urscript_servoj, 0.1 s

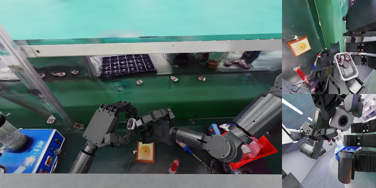R joints -21 82 126 104 -26 -58 56, 310 30 280, -25 90 36, -16 -41 90, 38, tips -58 -63 139, -73 -122 139, -36 -111 118, -6 -90 64. L joints -76 -78 -33 121 114 -31 60, 317 45 285, 11 -69 -72, 99 -2 16, 33, tips -57 88 124, -64 134 124, -35 144 124, -11 105 32. Torso joints 88. Base. Camera 59 2 755, 66 1 -75, 0 -100 0
servoj([-0.3695, 1.4255, 2.1948, 1.8104, -0.4582, -1.0170, 0.9791]) # right
rq_move(176) # right
set_thumb([-0.058, -0.063, 0.139]) # right
set_index([-0.073, -0.122, 0.139]) # right
set_middle([-0.036, -0.111, 0.118]) # right
set_ring([-0.006, -0.090, 0.064]) # right
servoj([-1.3205, -1.3587, -0.5763, 2.1123, 1.9881, -0.5414, 1.0495]) # left
rq_move(189) # left
set_thumb([-0.057, 0.088, 0.124]) # left
set_index([-0.064, 0.134, 0.124]) # left
set_middle([-0.035, 0.144, 0.124]) # left
set_ring([-0.011, 0.105, 0.032]) # left
set_torso([0.088])
set_base([0.000, 0.000, 0.0000])

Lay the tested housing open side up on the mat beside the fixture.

servoj([-0.3708, 1.4255, 2.1950, 1.8089, -0.4581, -1.0170, 0.9769]) # right
rq_move(107) # right
set_thumb([-0.059, -0.059, 0.141]) # right
set_index([-0.074, -0.124, 0.140]) # right
set_middle([-0.047, -0.138, 0.137]) # right
servoj([-1.3207, -1.3588, -0.5760, 2.1117, 1.9889, -0.5429, 1.0487]) # left
rq_move(195) # left
set_thumb([-0.057, 0.087, 0.124]) # left
set_base([0.000, 0.000, -0.0006])
